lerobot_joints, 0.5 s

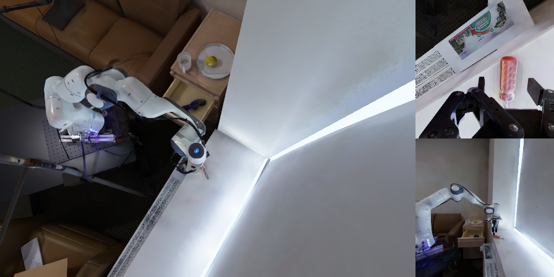R joints -6 53 -41 -89 39 126 23, 537 -433 100, -1 1 -100, 99 11 -1, 65. Camera 535 -617 1452, 7 21 -98, 95 -32 0
{"j1.pos": -5.8, "j2.pos": 52.6, "j3.pos": -41.5, "j4.pos": -89.1, "j5.pos": 39.2, "j6.pos": 125.6, "j7.pos": 22.5, "grip.pos": 73}

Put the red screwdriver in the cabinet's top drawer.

{"j1.pos": -8.9, "j2.pos": 57.6, "j3.pos": -38.9, "j4.pos": -84.9, "j5.pos": 40.9, "j6.pos": 127.8, "j7.pos": 20.7, "grip.pos": 73}
